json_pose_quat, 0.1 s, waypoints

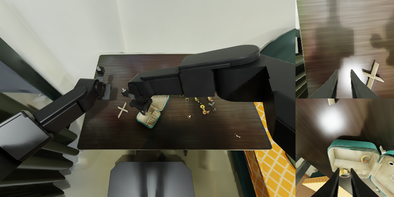R 477 38 63, -27 -12 -96, 83 -53 -16, 19. L 558 230 88, 37 -3 -93, -8 -100 0, 21. Base. Camera 221 24 637, 50 0 -87, 0 -100 0
{"right": {"position": [0.477, 0.038, 0.063], "rotation": [0.012, -0.861, -0.487, 0.147], "gripper": 0.019}, "left": {"position": [0.558, 0.230, 0.088], "rotation": [0.005, 0.981, -0.039, 0.189], "gripper": 0.021}, "base": [0.000, 0.000, 0.000]}

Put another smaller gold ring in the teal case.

{"right": {"position": [0.473, 0.035, 0.058], "rotation": [0.009, -0.859, -0.488, 0.153], "gripper": 0.014}, "left": {"position": [0.557, 0.230, 0.087], "rotation": [0.006, 0.981, -0.040, 0.188], "gripper": 0.022}}
